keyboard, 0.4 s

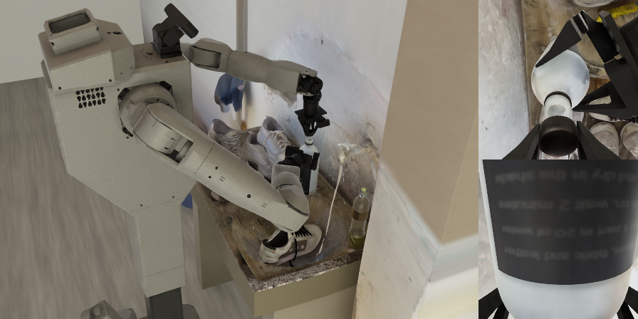R 270 1164 1750, 50 18 85, -86 0 51, 85. L 272 1070 1751, 4 100 2, -91 5 -41, 31. Base. Head 0 52. Camera 1352, 0 56 83, 100 0 0

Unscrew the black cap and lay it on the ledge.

R> x12 L> a18 r1 w38 i1 e28 x31 B 0 0 -0.1
